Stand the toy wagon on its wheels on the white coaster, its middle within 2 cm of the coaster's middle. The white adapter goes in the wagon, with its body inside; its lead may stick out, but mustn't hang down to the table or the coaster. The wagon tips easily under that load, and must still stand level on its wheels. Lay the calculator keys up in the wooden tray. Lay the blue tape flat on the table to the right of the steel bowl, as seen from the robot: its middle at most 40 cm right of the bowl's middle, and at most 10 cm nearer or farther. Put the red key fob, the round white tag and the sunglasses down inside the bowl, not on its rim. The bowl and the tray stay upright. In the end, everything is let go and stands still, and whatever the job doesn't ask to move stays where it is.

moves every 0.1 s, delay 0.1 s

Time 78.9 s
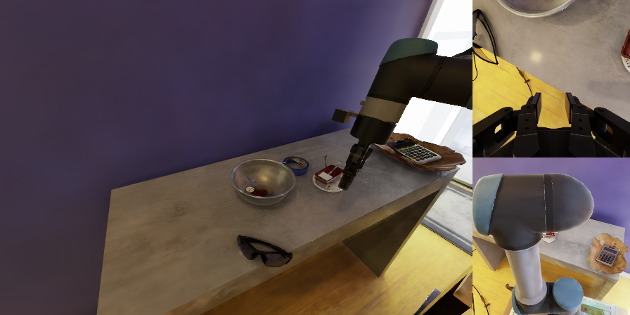C532 R564582344479597485560525576030

R438501460507492492500
R438501460507492492500
R439501460507492492500
R441502461507492492500
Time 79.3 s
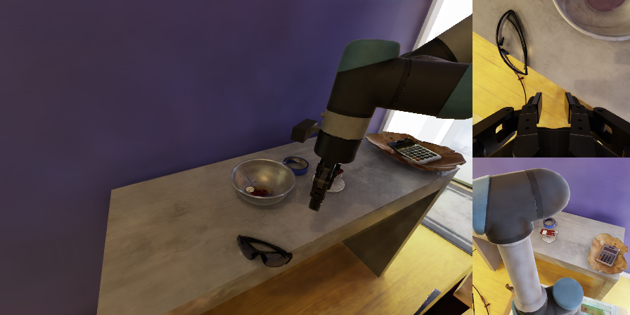C532 R541583330490599492554512583029

R450501467506493493500
R458501472505494495500
R474500483504497497500
R484500489502498498500
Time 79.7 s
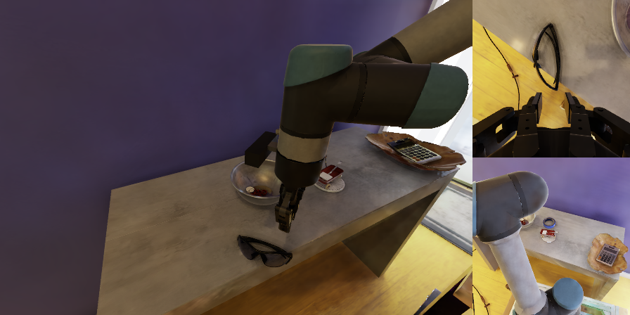C532 R524583318499600499547502588029

R494499497
R497500498
hold
hold
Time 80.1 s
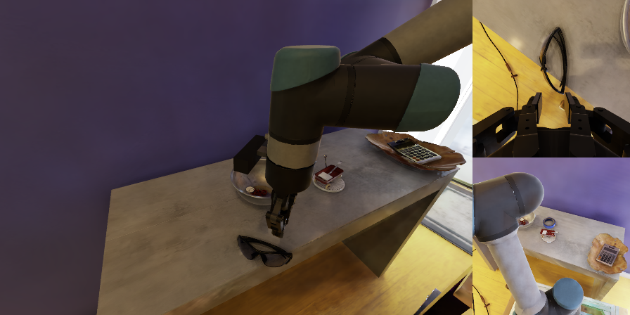C532 R521583316501600500546500589029

R497502500
R494505500500499500500
R484516500500497500500
R475524500500495500500
R474532499500495501500
R479534499500495501500
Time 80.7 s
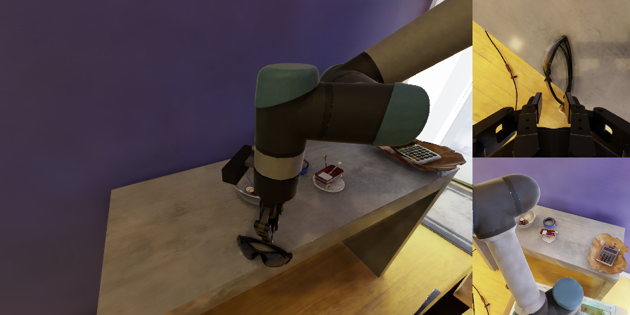C532 R515590317501600500543500590029

R489526499
R495516500
R499505499
R500502499
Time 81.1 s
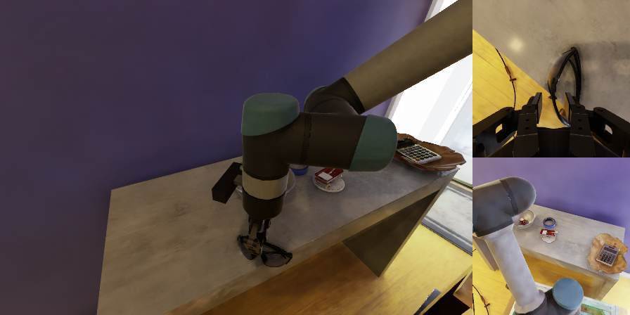C532 R511598317500600500540500592029

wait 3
R500504500
R500507500
R500515499500499500500
R500521499
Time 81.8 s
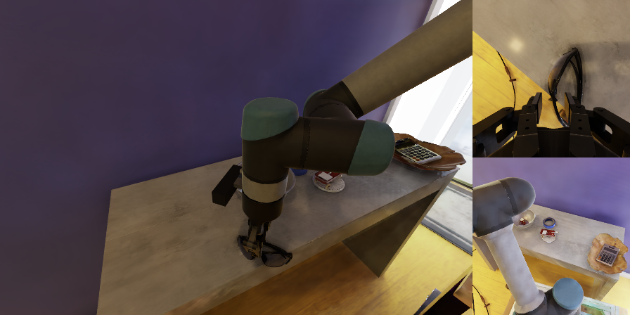C532 R511600316500600500540500592029

R501521499
R501516500
R501508500
R501505500
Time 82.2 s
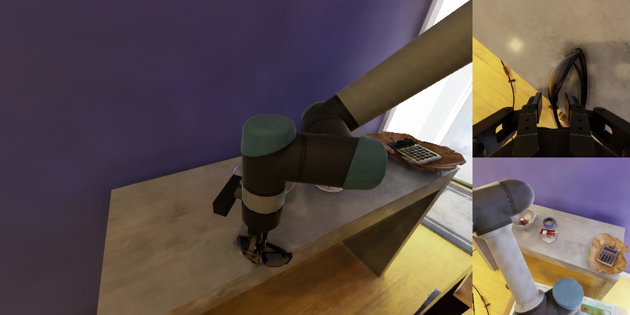C532 R511606316500600500539500592029

R501502500
R501502500
R501501500500499499472
R501500500500499499472
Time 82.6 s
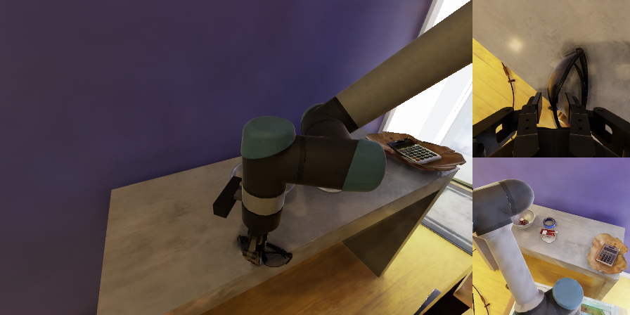C532 R511607316500600500539500592028

R501500500500500500472
R500499500500500500486
R500499500500500500494
R500499500500500500494
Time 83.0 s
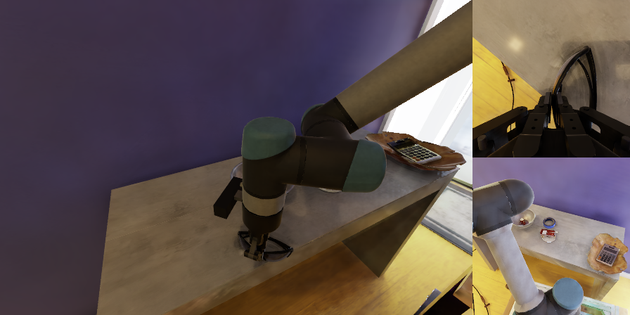C532 R511607316500600500539500592006

R500499500500500500494
hold
hold
R499497500
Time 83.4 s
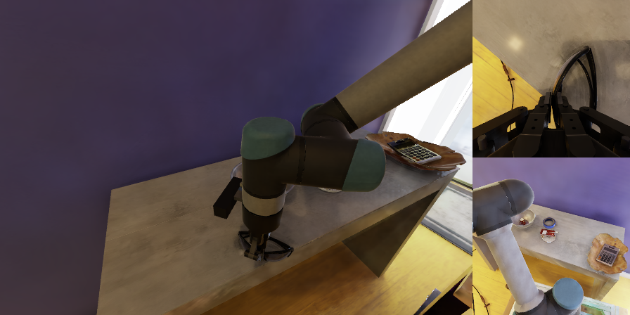C532 R511607316501600500539500592006

R499494500
R499482500
R499472500
R498457500
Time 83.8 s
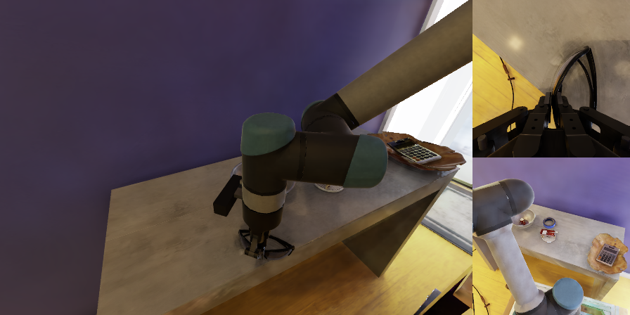C532 R512604316501600500539500592006

R498449500
R499444507
R500446513
R502465532
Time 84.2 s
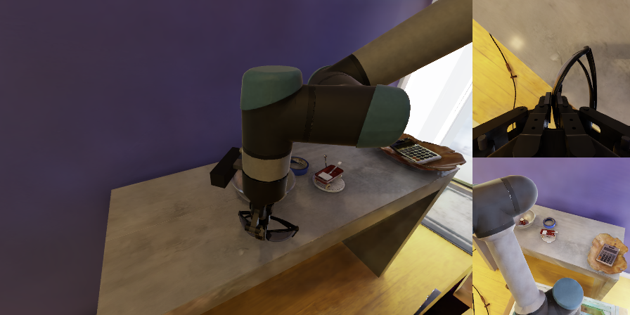C532 R512587317501600500539500592006

R503482546
R505497557
R505499557
R506501557
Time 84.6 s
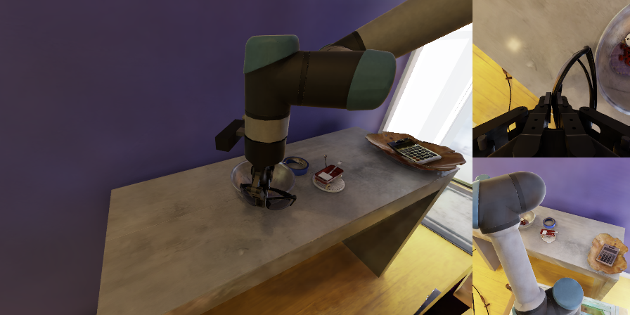C532 R513581333501600500538500592006

R506502557
R506503556
R505503556
R504502547
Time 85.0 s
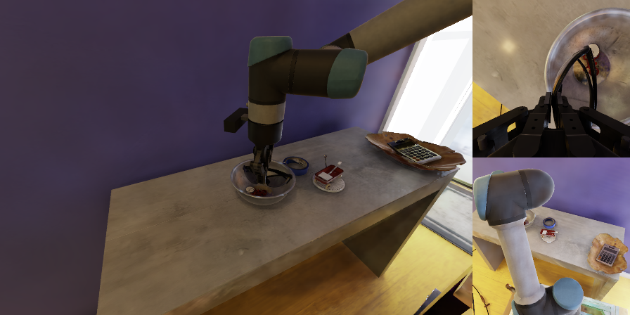C532 R516581354500600500538500592006

R504502539
R502501524
R501501515
R500501506
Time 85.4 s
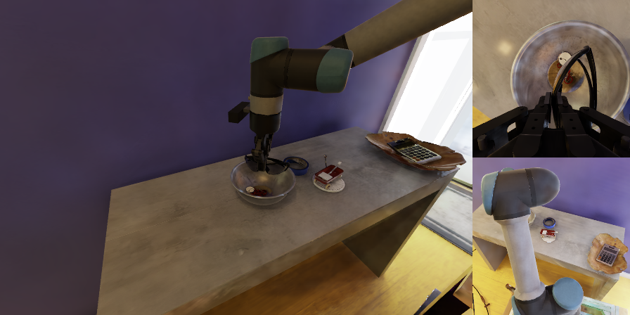C532 R517582366500600500539500592006

R500501503
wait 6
R500503501
R499505501
R499516500
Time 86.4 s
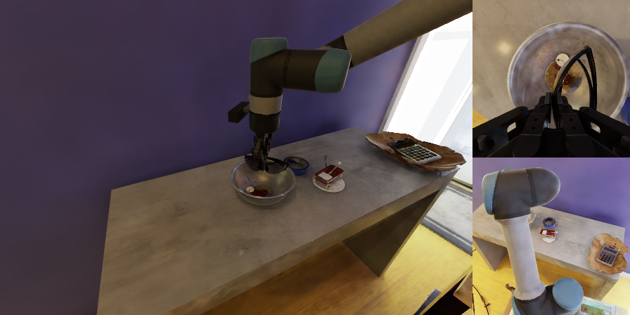C532 R517583367500600500538500592006

R498526500
R499535500
R499537499
R501535498
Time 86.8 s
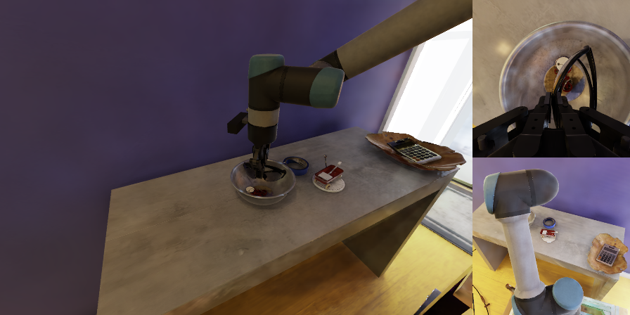C532 R516592368500600500538500592006

R501532498
R501524498
R501519498
R502512498
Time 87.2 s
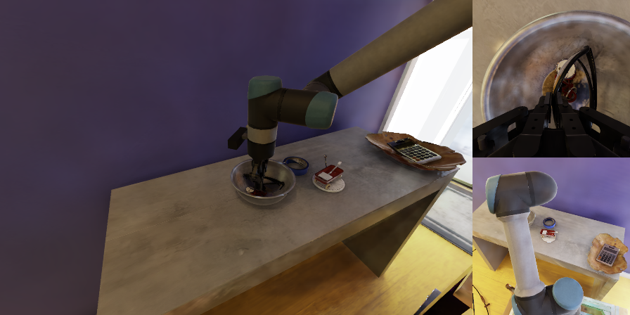C532 R516602368500600500539500592006

R502509498
R502504498
R501503498
R501502498
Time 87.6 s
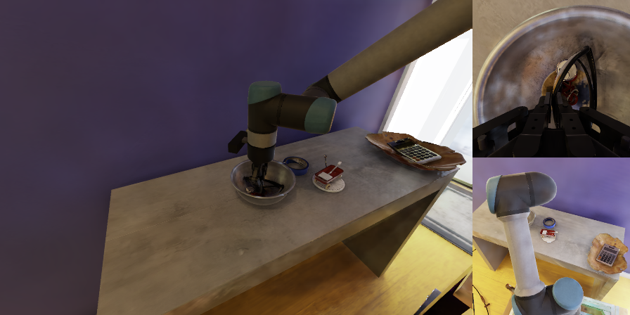C532 R516604368500600500539500592006

R501501498
hold
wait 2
R500500499500500500520
R500500500500500500520
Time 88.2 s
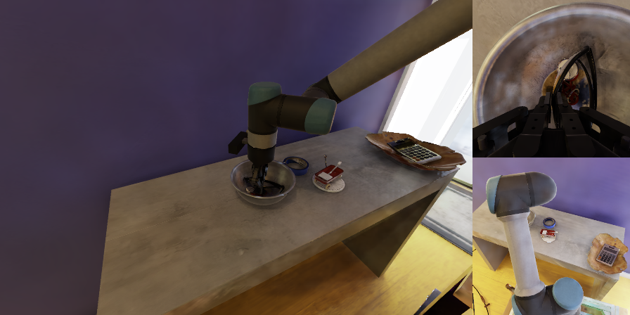C532 R516605368500600500539500592006

R500500500500500500520
R500500500500500500511
hold
hold
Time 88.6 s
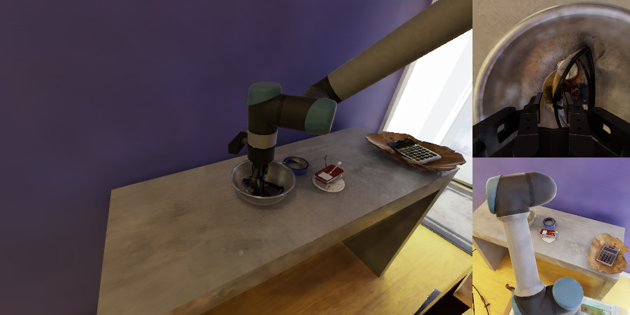C532 R516605367500600500539500592026

R500496500
R500492500
R500480500
R500471500
R499454501
R498445501
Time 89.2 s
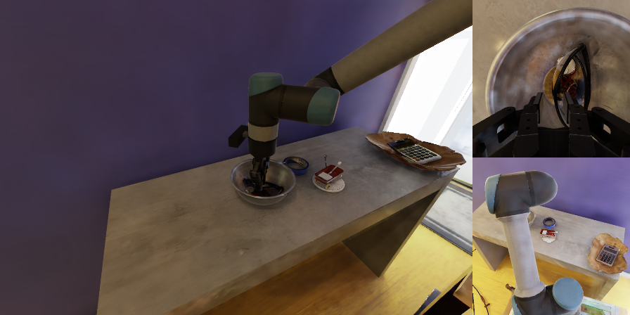C532 R517597367501600499539500592026

R498441501
R498445501
R498462501
R498476501
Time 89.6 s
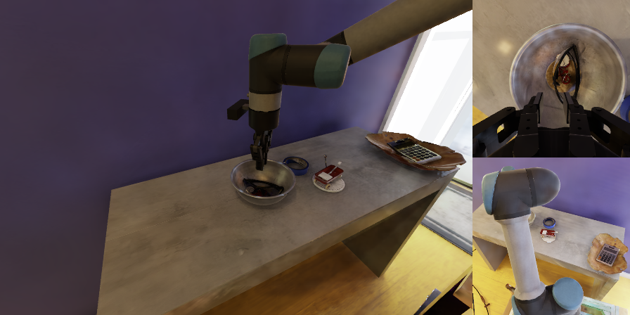C532 R517579367501600499539500592026

R499491501
R499494501
R498497501
R499497501
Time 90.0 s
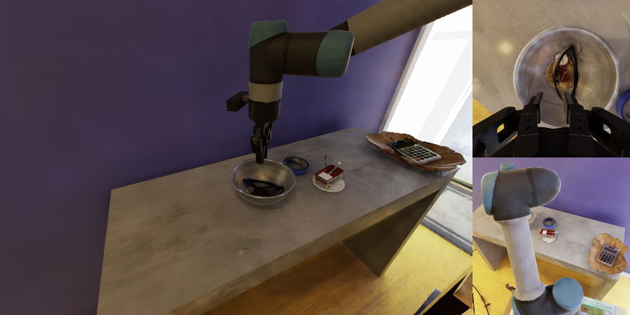C532 R517575367501600499539500592026

R499497501
hold
hold
hold
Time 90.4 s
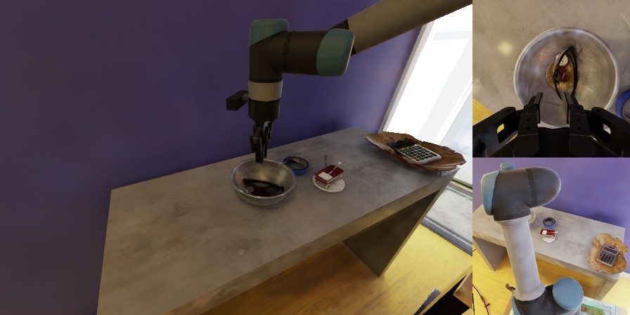C532 R516575367500600500539500592026

hold
hold
hold
hold
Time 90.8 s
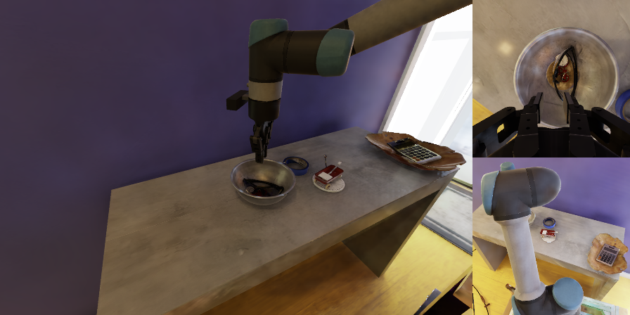C532 R516575367500600500539500592026

hold
hold
hold
hold
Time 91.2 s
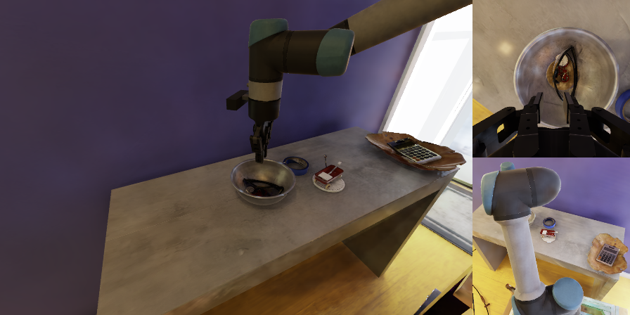C532 R516575367500600500539500592026

hold
hold
hold
hold
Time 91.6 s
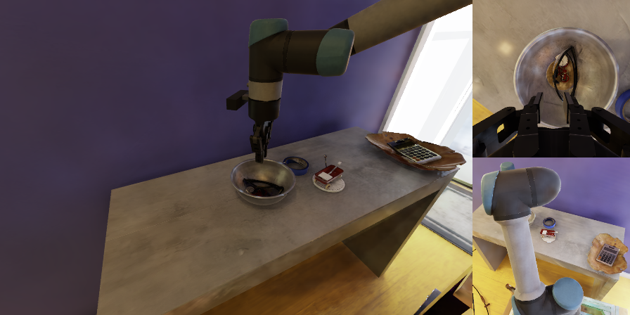C532 R516575367500600500539500592026

done
